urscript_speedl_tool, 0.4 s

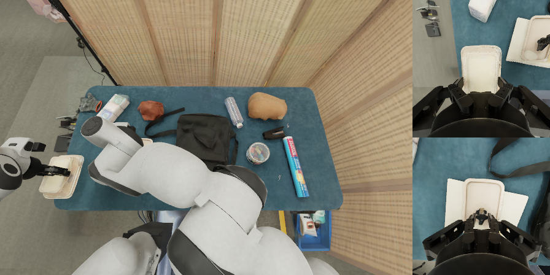R -337 772 206, 0 100 0, 100 0 3, 31. L -590 665 98, -3 100 -1, 100 3 -1, 85. Camera 835, 1 93 36, 100 -1 0

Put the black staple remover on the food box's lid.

speedl(in_tool([0.000, 0.002, 0.001, 0.00, 0.00, 0.00]), a=5) # right
rq_move(254) # right
speedl(in_tool([0.000, 0.001, 0.000, 0.00, 0.00, 0.00]), a=5) # left
rq_move(0) # left
